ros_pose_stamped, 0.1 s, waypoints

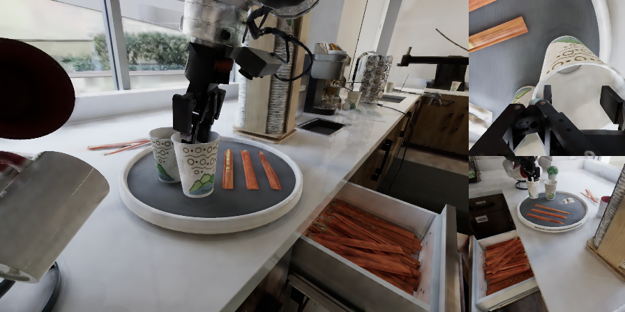R 670 134 350, 20 3 -98, -13 99 1, 56. Camera 432 448 498, 41 -82 -40, -89 -46 4
pose: {position: {x: 0.6699, y: 0.1336, z: 0.3497}, orientation: {x: -0.066, y: 0.993, z: 0.010, w: 0.099}}
gripper: {position: 0.0556}

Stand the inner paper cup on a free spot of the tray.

pose: {position: {x: 0.6654, y: 0.1287, z: 0.3302}, orientation: {x: -0.048, y: 0.993, z: 0.005, w: 0.108}}
gripper: {position: 0.0559}
